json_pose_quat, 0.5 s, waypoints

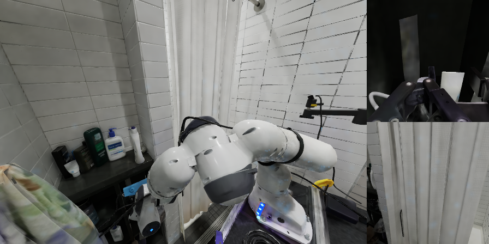R 614 339 -33, 94 -26 -21, -27 -96 1, 49. Camera -9 530 575, 67 -67 -33, -71 -70 -4
{"arm": {"position": [0.614, 0.339, -0.033], "rotation": [0.087, 0.772, -0.104, 0.621], "gripper": 0.049}}

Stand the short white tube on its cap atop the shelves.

{"arm": {"position": [0.617, 0.342, -0.056], "rotation": [0.088, 0.770, -0.107, 0.623]}}
